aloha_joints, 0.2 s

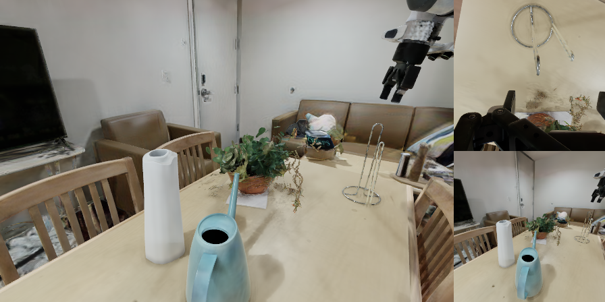R joints -32 25 0 -86 11 114 -77, 614 -341 357, 14 11 -98, -61 79 0, 83. Camera 353 495 458, 75 -56 -35, -60 -80 0
[-0.564, 0.443, 0.001, -1.492, 0.191, 1.985, -1.340, 0.99]

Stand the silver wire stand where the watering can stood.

done
